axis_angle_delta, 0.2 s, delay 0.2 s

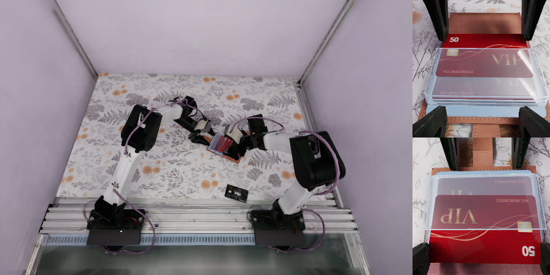R 317 -132 27, 25 59 -77, 90 -43 -3, 84. L 357 -50 14, -37 -81 -45, -91 41 1, 58. Camera -110 4 850, 49 -4 -87, 0 -100 4

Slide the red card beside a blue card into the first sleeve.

right position: 0.2 0.4 -0.2; rotation: 0.48 -0.82 0.31 1.1; gripper: 8.0
left gripper: 5.8
